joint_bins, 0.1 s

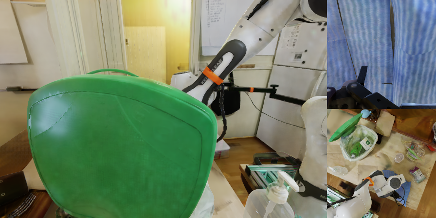R joints -9 6 -20 -141 4 146 -39, 422 -233 34, 0 0 -100, -11 99 0, 88. Camera 492 387 465, 0 -94 -35, -100 0 -1

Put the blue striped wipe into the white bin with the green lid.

129 128 127 128 128 128 128 254
